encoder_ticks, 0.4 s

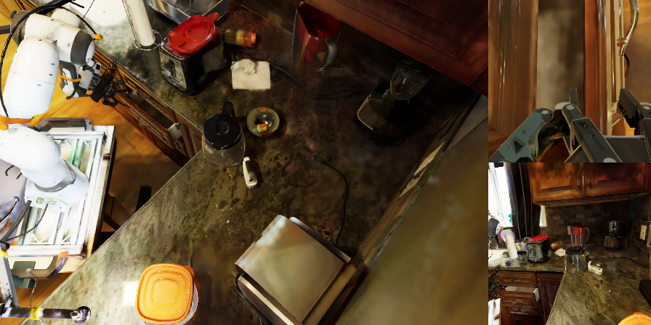R joints 67 58 24 -111 -88 123 27, 87 521 141, 60 0 -80, -60 -66 -45, 46. Camera 635 -477 1446, 1 45 -90, 100 -2 0
2809,2704,2325,789,1043,3446,2356,46

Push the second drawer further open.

2807,2698,2327,783,1044,3444,2358,46
